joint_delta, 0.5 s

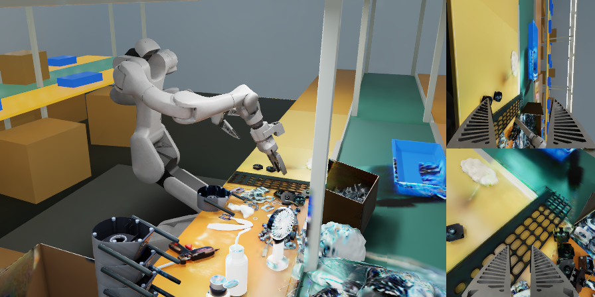R joints -14 -24 -75 -86 95 -66 -34, 607 42 80, 40 24 -89, 69 -71 12, 41. L joints 153 -18 -14 -163 -97 21 25, 362 263 192, 93 1 -38, 38 -1 93, 119. Camera 955 -1670 813, -32 88 -34, 94 34 0

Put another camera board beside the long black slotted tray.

R453316534443468613544496
